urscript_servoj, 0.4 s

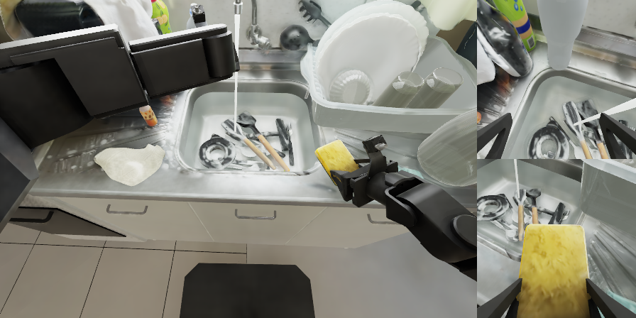R joints -2 53 44 -120 -37 -26 31, 458 -217 200, 73 29 -62, 42 -90 6, 62. L joints 69 -16 -84 80 90 81 -26, 714 122 286, 65 21 -73, 31 -95 0, 96. Torso joints 0. Base. Camera 220 25 649, 50 2 -86, 2 -100 -1
servoj([-0.0358, 0.9225, 0.7684, -2.0976, -0.6520, -0.4515, 0.5326]) # right
rq_move(97) # right
servoj([1.1983, -0.2852, -1.4617, 1.4025, 1.5784, 1.4111, -0.4538]) # left
rq_move(11) # left
set_torso([0.000])
set_base([0.000, 0.000, 0.0000])

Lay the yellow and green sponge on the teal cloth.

servoj([0.0585, 1.1009, 0.6831, -2.0956, -0.8368, -0.3476, 0.3837]) # right
rq_move(107) # right
servoj([1.1258, -0.2706, -1.4253, 1.3942, 1.4786, 1.3985, -0.2938]) # left
rq_move(9) # left
set_base([0.000, 0.000, -0.0004])
